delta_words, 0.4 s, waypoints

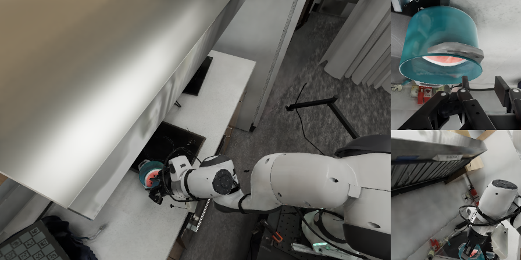R -168 764 269, -71 67 21, -28 0 -96, 38. Camera 1065, 0 83 56, 100 0 0

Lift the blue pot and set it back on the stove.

R left 17 down 29 away 4 tipaway 0 close 1
